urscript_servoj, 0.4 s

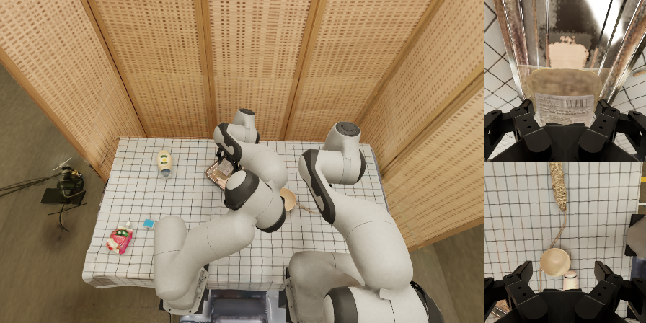R joints 1 -40 0 -154 0 113 44, 328 -245 299, -2 -1 -100, -100 -3 3, 85. L joints 104 -54 -115 -113 -40 107 -2, 482 137 68, -34 24 -91, -53 -85 -3, 75. Camera -180 32 1261, 51 2 -86, 8 -100 2
servoj([0.0184, -0.6910, 0.0032, -2.6870, -0.0048, 1.9722, 0.7729]) # right
rq_move(0) # right
servoj([1.8208, -0.9396, -2.0050, -1.9800, -0.6913, 1.8735, -0.0334]) # left
rq_move(30) # left

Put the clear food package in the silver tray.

servoj([1.8914, -0.9927, -2.0704, -1.9176, -0.7645, 1.8912, -0.0254]) # left
